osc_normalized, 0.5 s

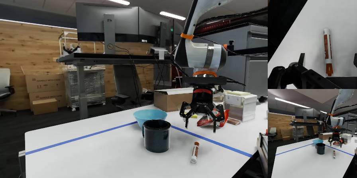R 262 -166 76, -6 61 -79, 100 9 -1, 89. Camera 177 389 302, 54 -83 -13, -84 -55 -2

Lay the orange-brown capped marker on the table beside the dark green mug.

[0.003, 0.001, 0.006, 0.000, 0.000, 0.000, -1.00]
